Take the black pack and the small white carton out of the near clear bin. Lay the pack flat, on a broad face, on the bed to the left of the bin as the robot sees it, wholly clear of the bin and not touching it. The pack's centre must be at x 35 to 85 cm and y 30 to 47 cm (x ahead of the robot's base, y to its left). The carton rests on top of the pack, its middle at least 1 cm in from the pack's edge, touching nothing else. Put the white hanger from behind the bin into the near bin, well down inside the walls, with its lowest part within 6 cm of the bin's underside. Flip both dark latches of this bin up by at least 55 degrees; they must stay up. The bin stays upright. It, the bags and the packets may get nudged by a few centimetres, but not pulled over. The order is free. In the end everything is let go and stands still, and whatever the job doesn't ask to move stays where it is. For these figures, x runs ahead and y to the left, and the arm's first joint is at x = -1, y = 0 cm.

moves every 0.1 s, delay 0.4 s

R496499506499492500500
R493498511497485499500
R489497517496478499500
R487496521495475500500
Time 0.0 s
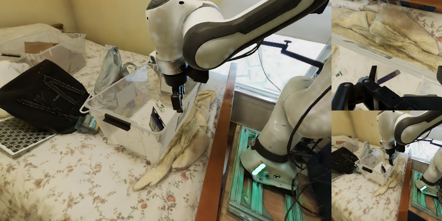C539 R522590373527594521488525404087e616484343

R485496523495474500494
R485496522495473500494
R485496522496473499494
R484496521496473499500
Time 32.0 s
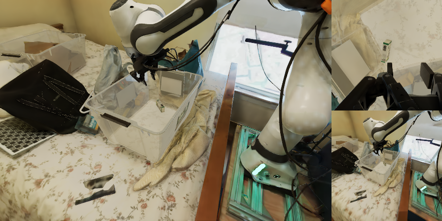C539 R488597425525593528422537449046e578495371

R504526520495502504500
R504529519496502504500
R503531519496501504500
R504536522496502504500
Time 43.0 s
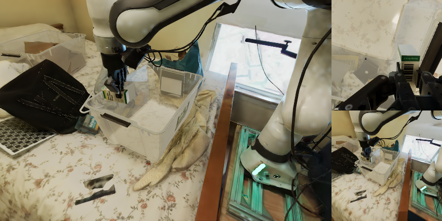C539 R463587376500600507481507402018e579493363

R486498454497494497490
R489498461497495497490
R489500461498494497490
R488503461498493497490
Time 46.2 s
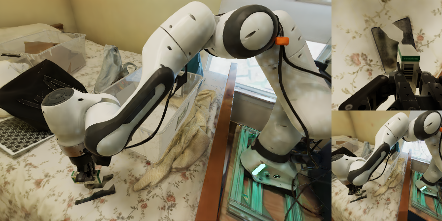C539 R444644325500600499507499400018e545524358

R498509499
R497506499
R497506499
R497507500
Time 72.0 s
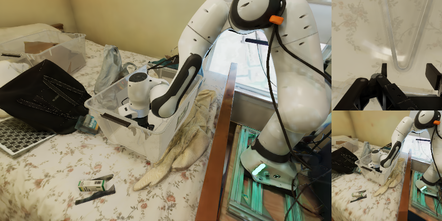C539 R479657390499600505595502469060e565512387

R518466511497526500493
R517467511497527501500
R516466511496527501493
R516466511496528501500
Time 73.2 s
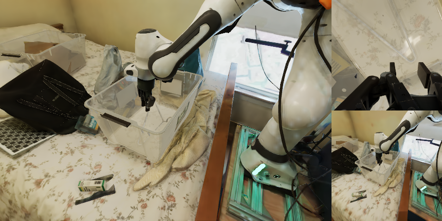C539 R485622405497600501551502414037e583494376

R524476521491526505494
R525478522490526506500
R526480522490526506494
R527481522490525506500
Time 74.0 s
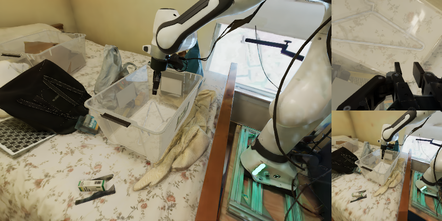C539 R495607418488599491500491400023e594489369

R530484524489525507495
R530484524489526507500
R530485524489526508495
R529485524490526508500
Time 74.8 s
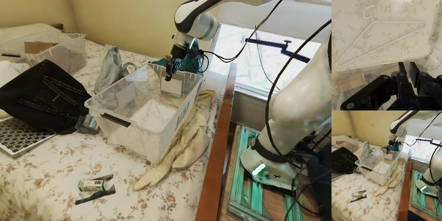C539 R510597435468593483455469417012e602486364

R526490525489526508495
R525492526489526508500
R525494525488525508500
R524496525487524508500
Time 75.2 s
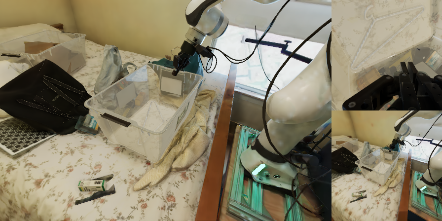C539 R518593443458589483438458434006e605485362

R523498525484522508500
R522500526481520508500
R519503529479519508498
R516505533479519509498
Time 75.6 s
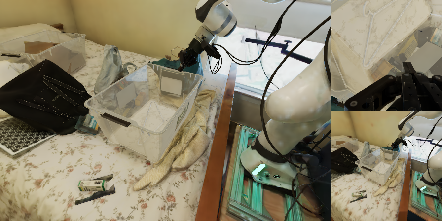C539 R525591451447584486428447456002e607485363

R513507537478518509498
R512510537478518509498
R512512538478518509498
R512513539478518509498
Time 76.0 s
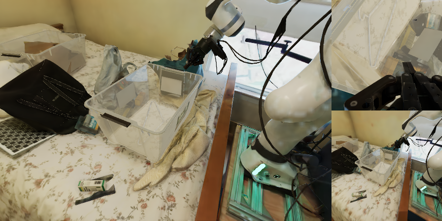C539 R533589456439578484425437481002e608486366

R512514539478518509498
R512514539478518509498
R511515537478518509498
R511516536478518509498
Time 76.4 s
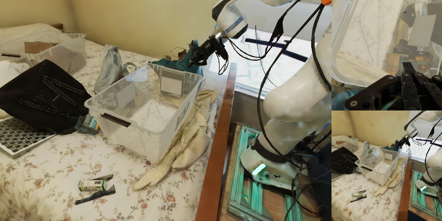C539 R538591464431570480428431508002e609488375

R509520533477518509498
R508524532477518509498
R505530525482514508498
R502532520486510506498
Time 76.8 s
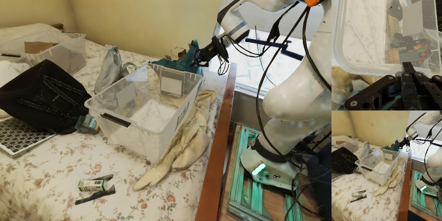C539 R542594472423560479437430534002e611492385

R499531515490507505498
R498527513492506504498
R499522512494505503498
R500519511495504503498
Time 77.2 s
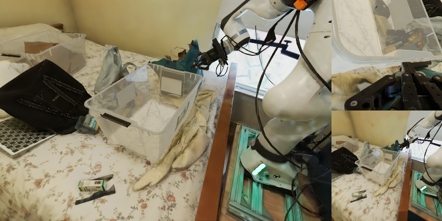C539 R545599478416550481448435556002e612496393

R501517511496504502498
R501516511496504502498
R501516511496504502498
R501517510496504502498
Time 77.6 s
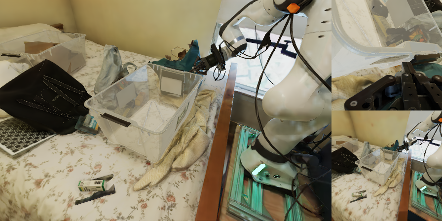C539 R544606479414547481452438562002e612500399

R502515510496504502498
R502512510497503502498
R503510510498503502498
R503508510498503502498
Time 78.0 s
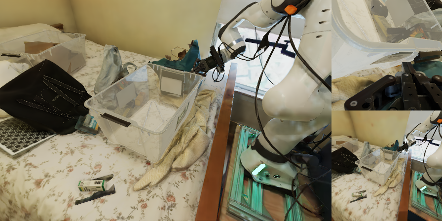C539 R543609479413546480453439564002e612501401

R502507509498503502498
R502507508498503502498
R502507507
R502505505
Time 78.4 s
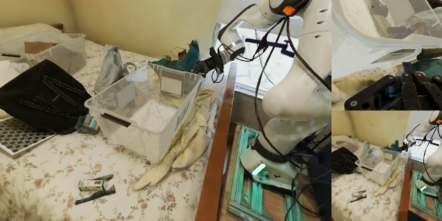C539 R543610479413545480454440565002e612503402

R501503503
hold
hold
R499498499
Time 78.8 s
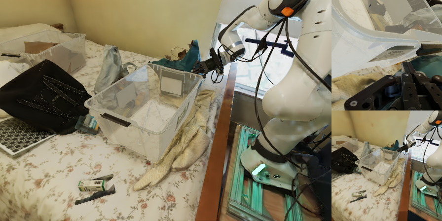C539 R544612481412544482456440567002e612504403

R500498498
R500499498
R500499498
R500499498
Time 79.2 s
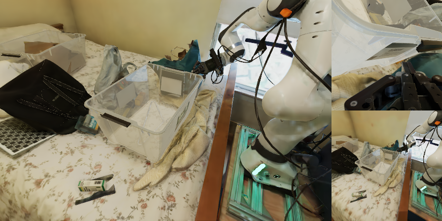C539 R544612482412543482457440568002e612505404

R500499498
R500499498
R500499498
R491502498
R481505499
R473508500
R468512501
R472514504
R476514505
R483509505
R489505507
R493497507
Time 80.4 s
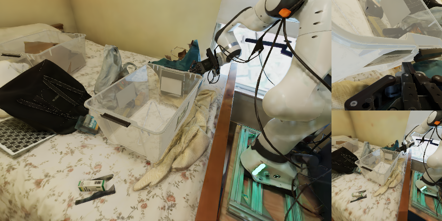C539 R537612481411542481457440567002e610505404

R494490507
R494484507
R494478507
R494473505
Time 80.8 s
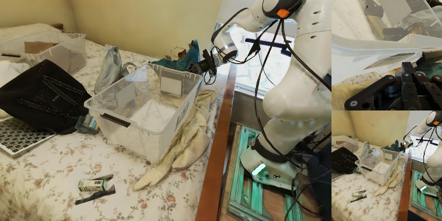C539 R534614480412543481456440567002e609506405

R494470502
R494476498
R495484496
R501483506
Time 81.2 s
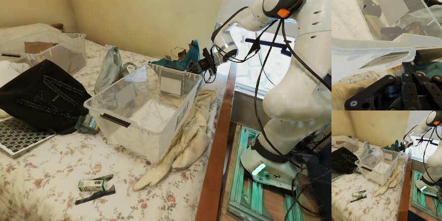C539 R533611482412543482457440567002e609505405

R507480516
R508466517500498492498
R507455514502498485498
R506448508503498479540
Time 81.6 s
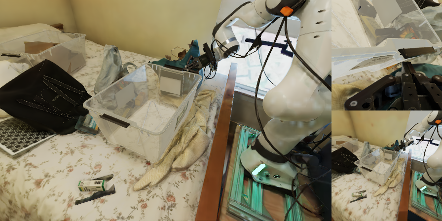C539 R533606484411543483458439567002e609503402

R503443503504499476540
R503460501504500481540
R503480502503502487540
R506500503502502492540
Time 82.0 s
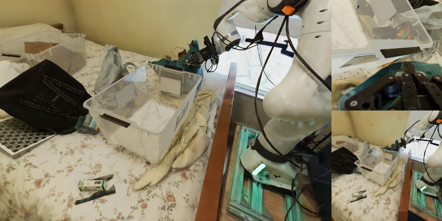C539 R534597488414548483454441566003e609501400

R508512504501502494540
R508516504500501495540
R506514504501501495536
R503510504501501496527
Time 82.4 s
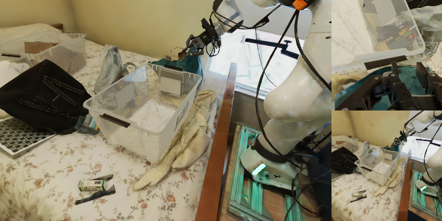C539 R533581488422560483445447564037e607495391

R501506503500501498518
R500502502500500499508
hold
hold
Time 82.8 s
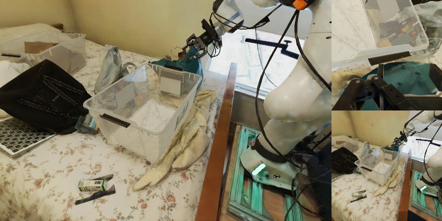C539 R535583488424563484443448564074e607495391

hold
R499499501
R499499501
R499498501
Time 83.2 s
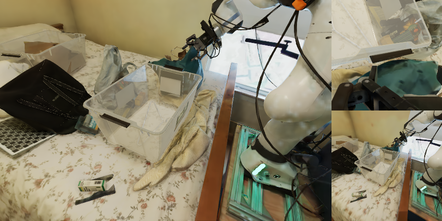C539 R535585489425564484443449564087e607495391

R499499501
hold
hold
hold
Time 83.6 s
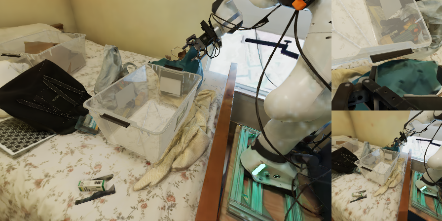C539 R535585489425564484443449564087e607495391

hold
hold
hold
hold
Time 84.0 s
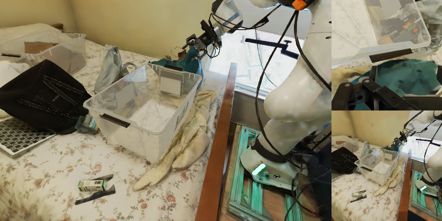C539 R535584489425564484443449564087e607495391

hold
hold
hold
hold
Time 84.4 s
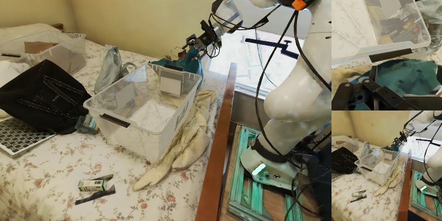C539 R535585489425564484443449564087e607495391

done
